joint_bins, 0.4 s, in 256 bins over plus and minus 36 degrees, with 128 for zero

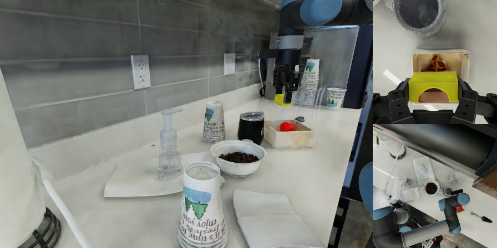R joints -215 -92 109 -107 -90 -89, 452 -156 170, 0 1 -100, 80 -59 -1, 58. Camera 96 532 317, 76 -57 -32, -61 -79 -3

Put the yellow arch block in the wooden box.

128 146 145 93 128 128 53
